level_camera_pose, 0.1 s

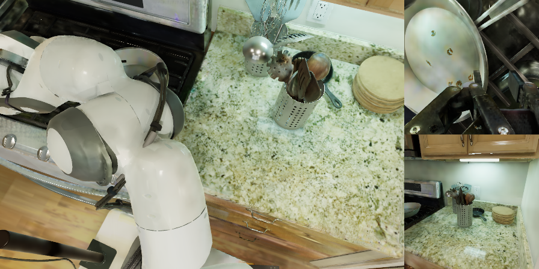R -381 848 541, 40 90 17, -84 43 -34, 38. Camera 964, 0 91 42, 100 0 0
R405712385540590517416543466038

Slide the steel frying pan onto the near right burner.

R406714388544587521421549463038
